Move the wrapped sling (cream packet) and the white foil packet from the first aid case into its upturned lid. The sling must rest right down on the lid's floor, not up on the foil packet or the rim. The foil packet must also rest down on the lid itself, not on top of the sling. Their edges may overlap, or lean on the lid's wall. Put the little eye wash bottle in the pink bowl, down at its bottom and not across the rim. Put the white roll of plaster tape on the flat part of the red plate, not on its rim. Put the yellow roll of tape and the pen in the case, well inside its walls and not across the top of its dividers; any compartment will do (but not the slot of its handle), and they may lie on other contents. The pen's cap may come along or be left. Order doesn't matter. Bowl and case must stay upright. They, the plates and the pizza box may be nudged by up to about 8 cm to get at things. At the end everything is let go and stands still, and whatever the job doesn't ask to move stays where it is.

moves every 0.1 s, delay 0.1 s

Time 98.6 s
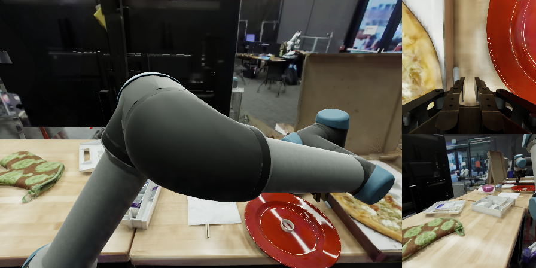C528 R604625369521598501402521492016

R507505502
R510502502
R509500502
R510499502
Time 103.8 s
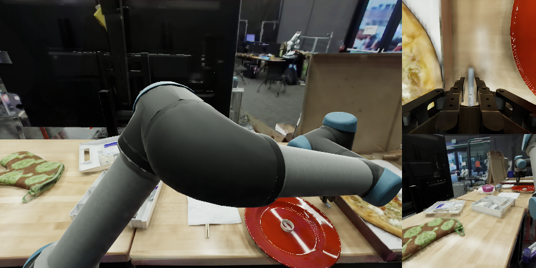C528 R611626370522598502403522492016

R499508499
R499507499
R500506499
R500503500
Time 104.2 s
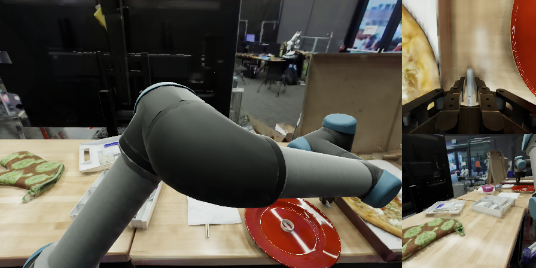C528 R611627370521598501403521492016

hold
hold
hold
hold
R500499500500500500484
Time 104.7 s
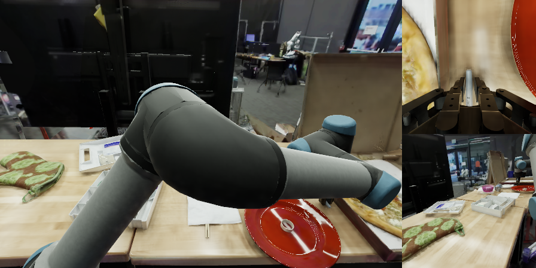C528 R611628370521598501402521492016

R500499500500500500484
R500499500500500500484
hold
R500499500500500500490
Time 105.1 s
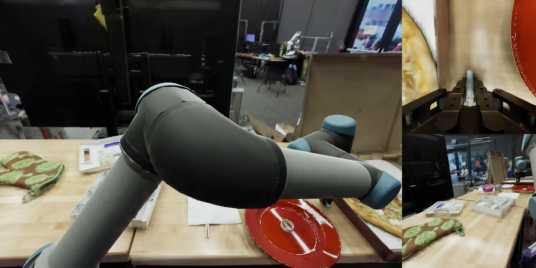C528 R611628370521598501402521492010

R500499500500500500490
R500499500500500500490
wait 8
R502497494501501500490
R503495489501503500490
R504494487501504500490
R504488481501504500490
R505483478501504500490
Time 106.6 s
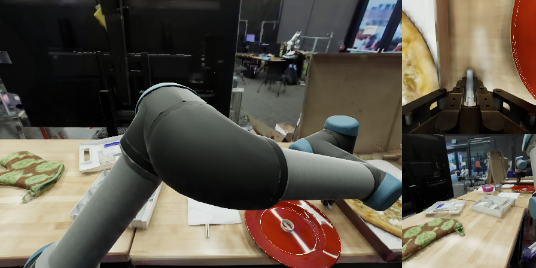C528 R611628368520598501402520494010

R503470478501503500490
R502458480
R488444484
R476433487
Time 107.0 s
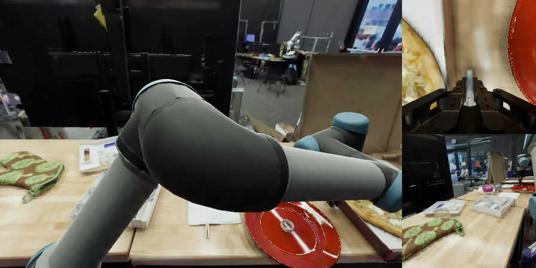C528 R612623363520598501402520496010

R477444491
R481459494
R488475496
R493486498
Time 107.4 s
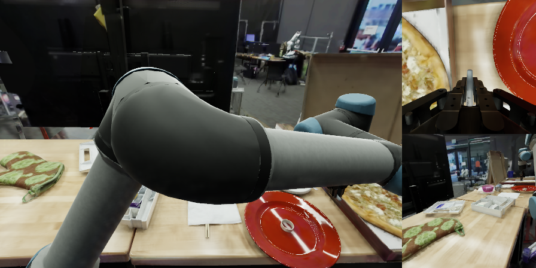C528 R607609361520598501402520497010

R496492499
R497495500
R498497500
hold
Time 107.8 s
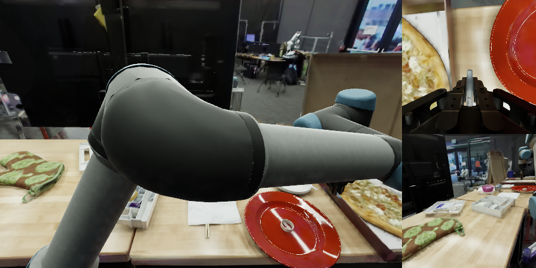C528 R606607360520598501402520497010

hold
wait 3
R494500505
R473497519500501500490
R440493537500502501490
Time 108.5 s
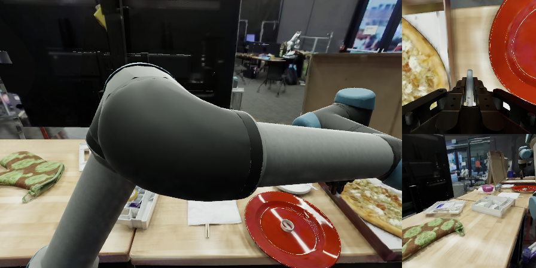C528 R605607361520598502402520497010

R399488556500503501490
R410489548
R377487555500503501490
R405491540
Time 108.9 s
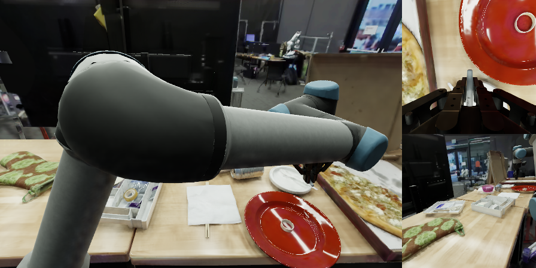C528 R584605373519598501402519499010

R370490543500504501490
R398493531500503501490
R360494530500504501490
R390496520500503501490
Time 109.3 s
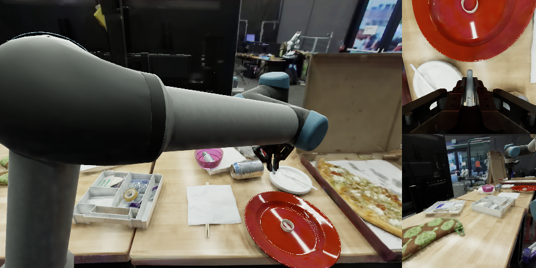C528 R556602383518598501402518502010

R353499515499504501490
R386500508499503501490
R353504497499504500490
R387504494499503500490
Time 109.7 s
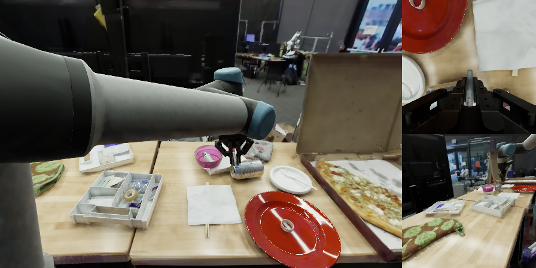C528 R529602386518598500402518504010

R359509481499504499490
R393508482499503499490
R372514467499504499490
R405511471
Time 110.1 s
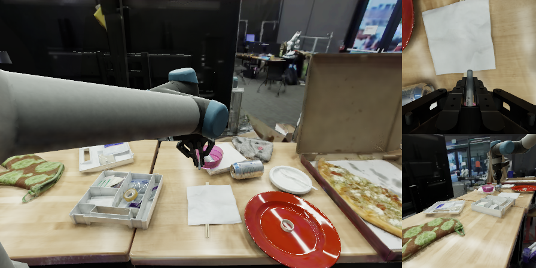C528 R495603383518598499402518507010

R390517458500503499490
R387521447500503498490
R410518455500503499490
R414520450500503498490
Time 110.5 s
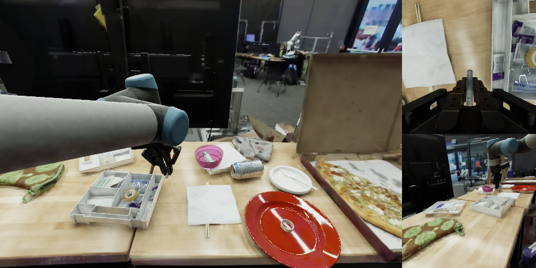C528 R471607375519598499402519510010

R428519452500503498490
R443517459
R461513470
R477508481
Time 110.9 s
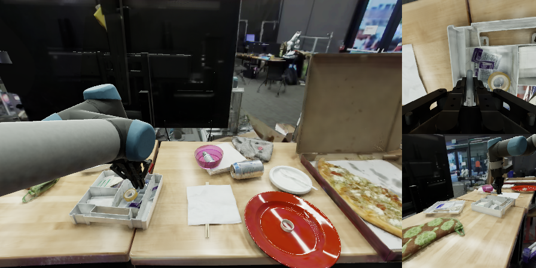C528 R453611364520598499403520512010

R488505490
R495502495
R498501497
R500501498
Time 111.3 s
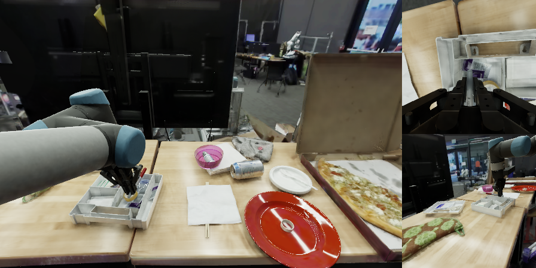C528 R449612360521598499403521513010

hold
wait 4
R500512501
R500535501
R500546501
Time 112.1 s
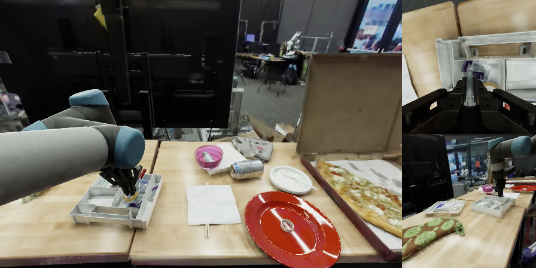C528 R449613360521598498403521512010

R500541500
R500530500
R500518500
R500509500
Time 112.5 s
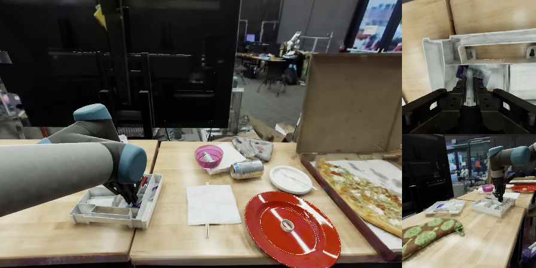C528 R449623360521598498403521512010

R500505501
R500503501
hold
hold
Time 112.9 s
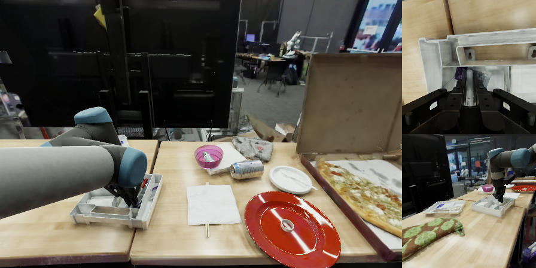C528 R449624360521598498403521512010

hold
hold
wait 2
R499496500500500500514
R499494500500500500509
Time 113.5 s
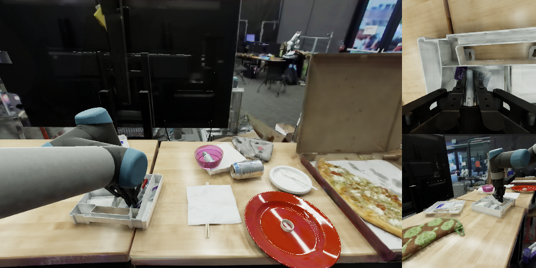C528 R449625360521598498403521512010

R498479500500500500509
R496464500500500500509
R494446501
R493433501
